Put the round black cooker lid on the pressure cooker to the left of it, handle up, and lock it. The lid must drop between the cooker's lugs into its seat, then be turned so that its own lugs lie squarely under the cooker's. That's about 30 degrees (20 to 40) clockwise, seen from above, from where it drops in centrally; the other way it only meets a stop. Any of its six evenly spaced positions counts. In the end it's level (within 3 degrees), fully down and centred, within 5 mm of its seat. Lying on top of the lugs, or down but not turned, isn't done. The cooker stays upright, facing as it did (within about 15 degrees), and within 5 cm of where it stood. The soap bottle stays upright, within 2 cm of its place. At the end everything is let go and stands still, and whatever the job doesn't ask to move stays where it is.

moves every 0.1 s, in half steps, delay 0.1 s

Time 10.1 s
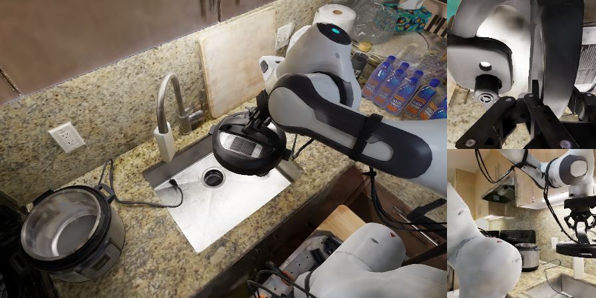C553 R516640376465592517457501410028e599576261

R331486394501514510490
R325486395499512510490
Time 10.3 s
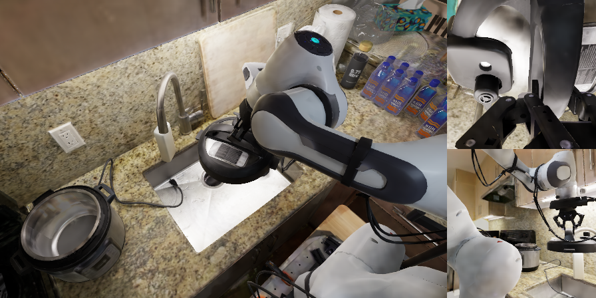C553 R505639367467592520454503411028e599577258

R321488397499510510490
R319488401497510510490
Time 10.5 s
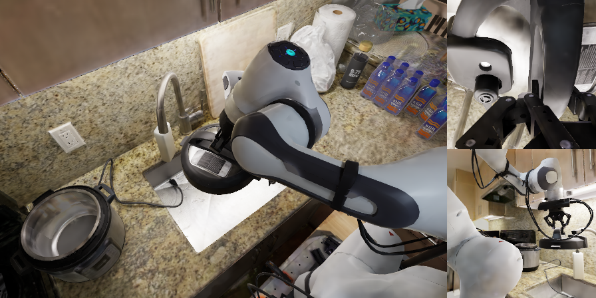C553 R494637359467592522451504413028e598577257

R312488408497510510490
R305488415495508511490
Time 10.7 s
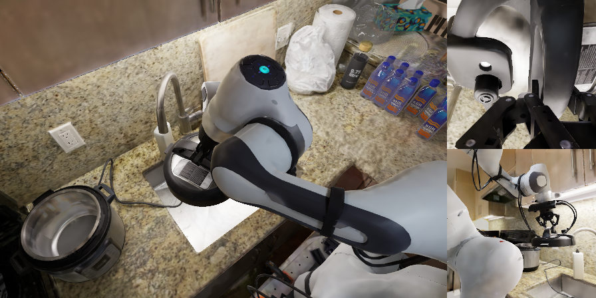C553 R483636350468591525449505414028e596577256

R297492419493506511490
R291494422491506509490
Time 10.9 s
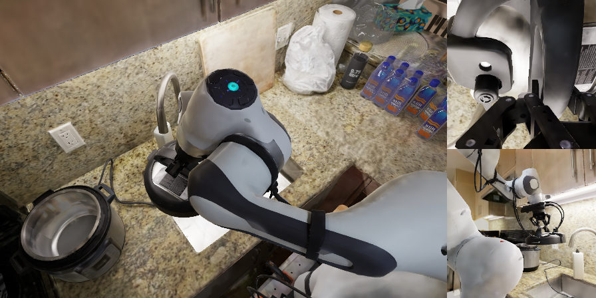C553 R472635342468591527446506416028e592576257

R288498426491504509490
R286500431493504507490
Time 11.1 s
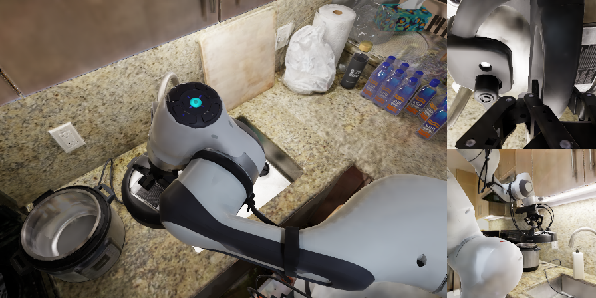C553 R459634334467591527445504417028e587573260

R283504439492504505490
R283506443492502505490
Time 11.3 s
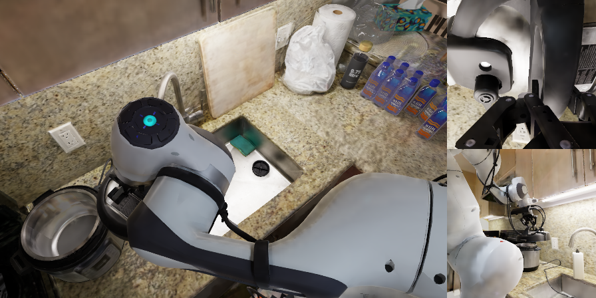C553 R447633327467590527444505417028e579571264

R286510449490502505490
R290516450488500505490
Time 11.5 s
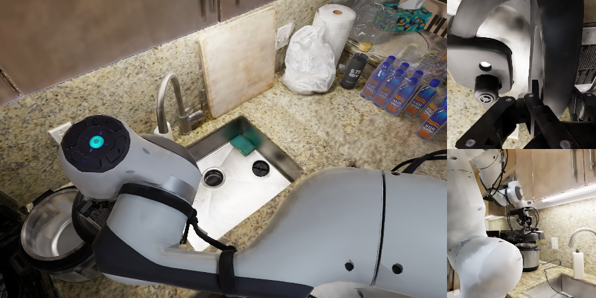C553 R434633321467590529443506418028e571570269

R305522457488500505490
R321528459486500501490
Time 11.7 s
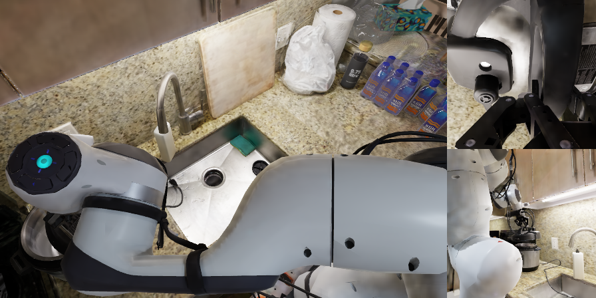C553 R421633316466589530443505418028e562570277

R344536465486500501490
R360542464486498499490
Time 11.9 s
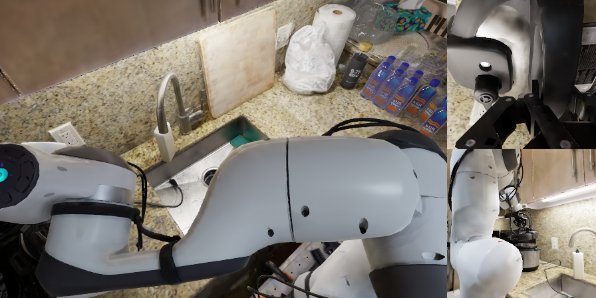C553 R410634313465589530442504418028e553571284

R380548468488498499490
R398552468490498497490
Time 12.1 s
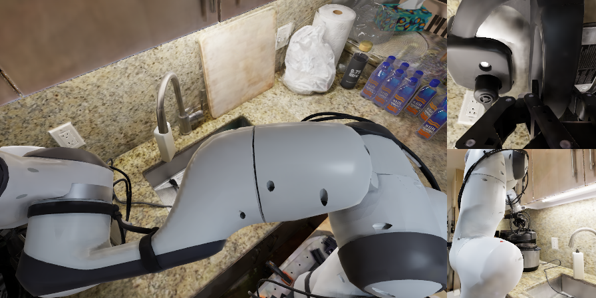C553 R402635312464589529442503418028e546574291

R421550472490498497490
R440546478492498497490
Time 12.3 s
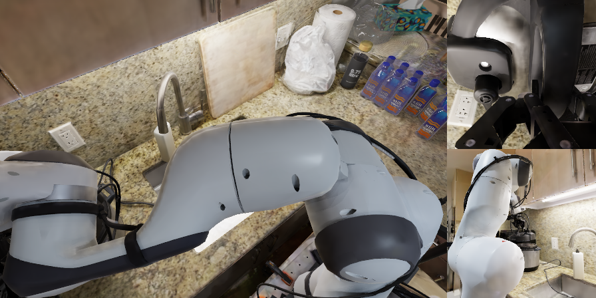C553 R396637310464589528442502419028e541576294

R456540484494498497490
R469534487496496496490
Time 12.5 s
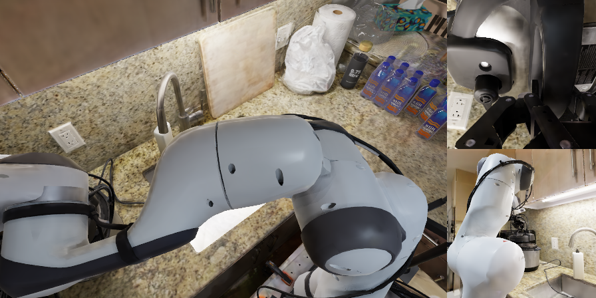C553 R393638309464589527442501419028e538578296

R477530488496496496490
R481530488496496496490
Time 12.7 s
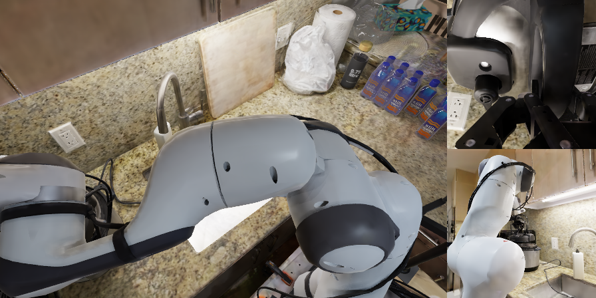C553 R392639309464589526442501419028e536578297

R483530488496496496490
R483530488496496496490
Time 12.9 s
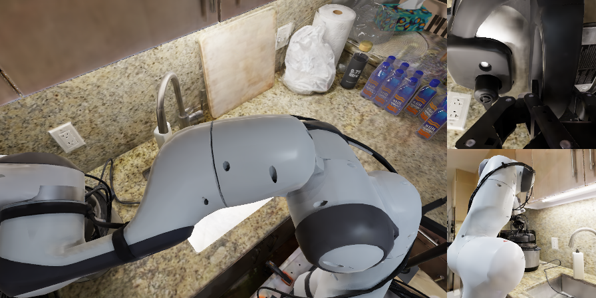C553 R392638309464589526442500419028e536579297

R485528489496496496490
R487522493
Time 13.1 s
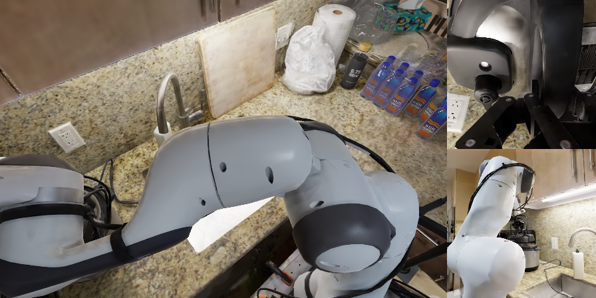C553 R391640308465590526442500418028e535579297

R492510497
hold
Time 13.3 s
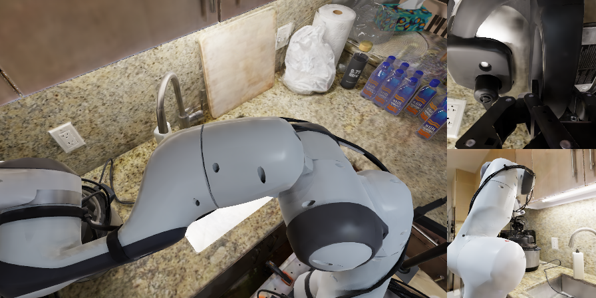C553 R390643307465591524443500418028e534580298

R500494502
R504492502
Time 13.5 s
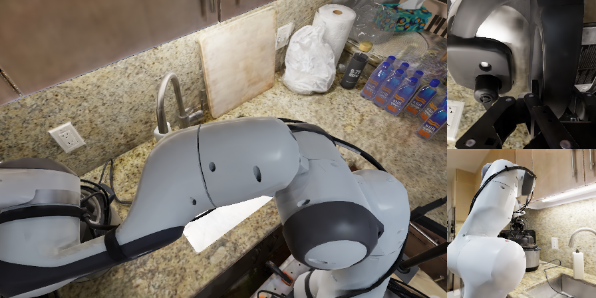C553 R390643308465591524443499418028e533581298

R504496500
R506498499
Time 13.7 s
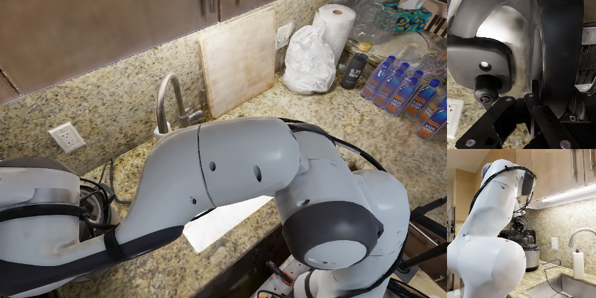C553 R389642308465590524443499418028e533581298

R508500499
R506500499
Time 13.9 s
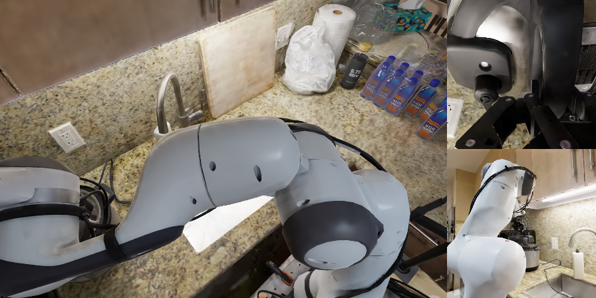C553 R389642308465590524443500418028e533581298

R511500505
R513500513502500502490
R519502528
R526504542505498506490
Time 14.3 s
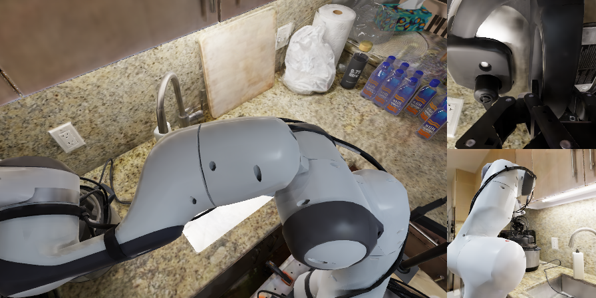C553 R389642308465590524444500417028e533581298

R529510545505496508490
R528514543505494510490
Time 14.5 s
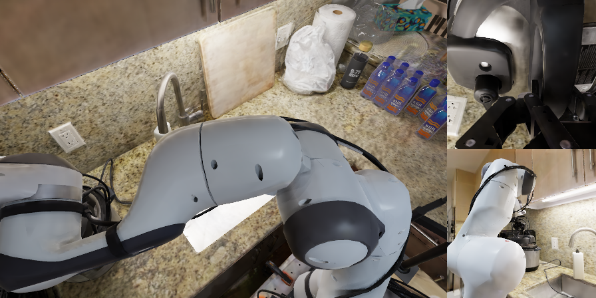C553 R390642311465590525444501417028e534580298

R527518533505494512490
R524520524503496512490
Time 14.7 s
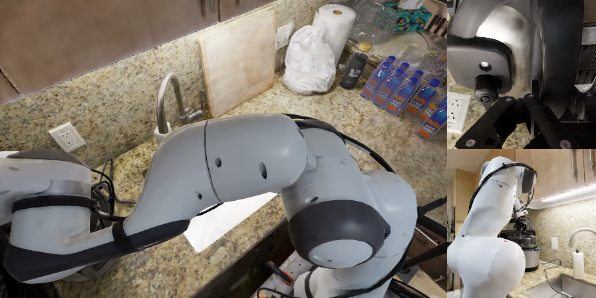C553 R391643314463589526445501417028e536579298

R521518514503496510490
R519514506503496510490
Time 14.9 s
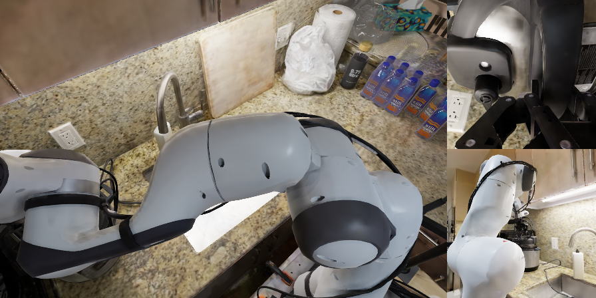C553 R392645316462588526446501416028e537578298

R514512503501498508490
R510514501501498508490
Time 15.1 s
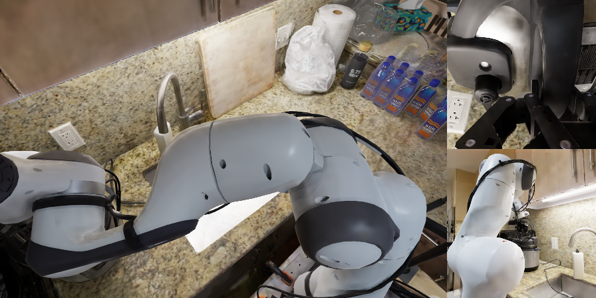C553 R393646317461588526446501416028e538578298

R510518503501500506490
R508520503501500506490
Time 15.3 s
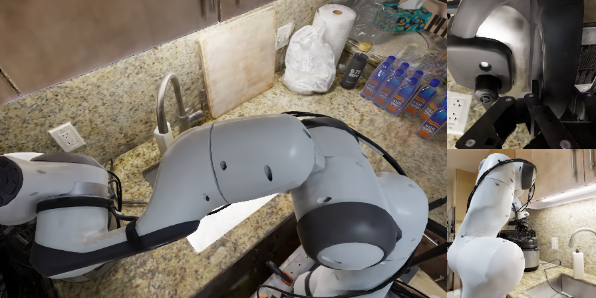C553 R393647317460588526447501415028e538578297

R506522503501500506490
R504522504501500506490
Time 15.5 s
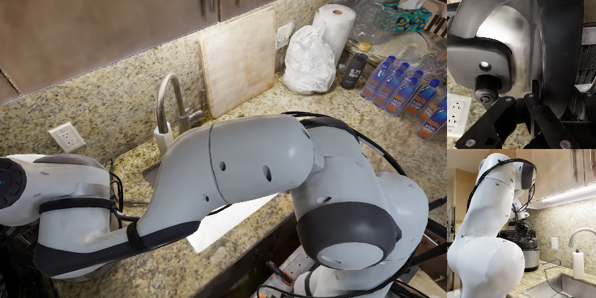C553 R394648317461588526447502415028e538578297

R502518504501500508490
R500516504501500508490
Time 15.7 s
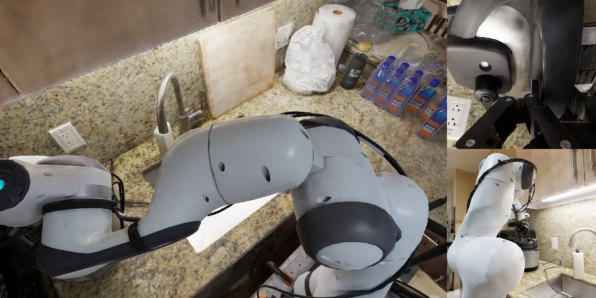C553 R394650317461588526447501415028e538578298

R495512509501500508490
R493512511501502506490
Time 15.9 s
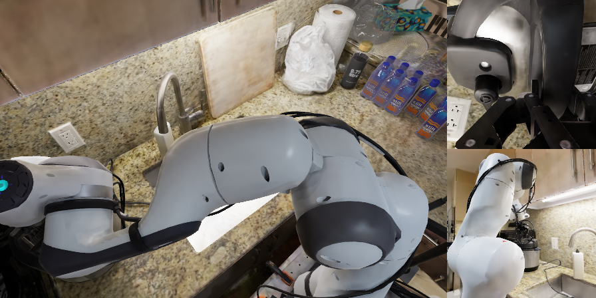C553 R394650317460588526447501415028e538578298

R487510511501502506490
R481508512501500506490
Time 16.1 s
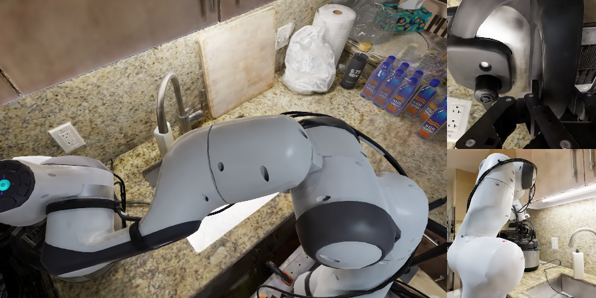C553 R394651318460588526447501415028e538578298

R481510508
R479512510498500504490
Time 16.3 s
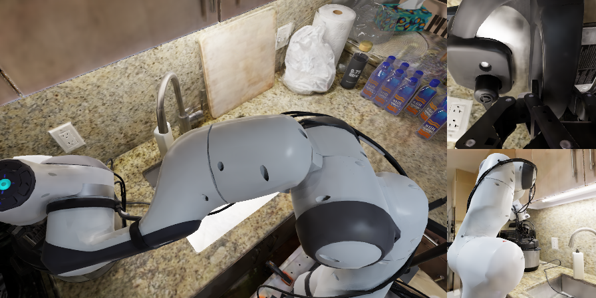C553 R394651318460588526447501415028e538578298

R479516508498500502490
R481520508496500498490
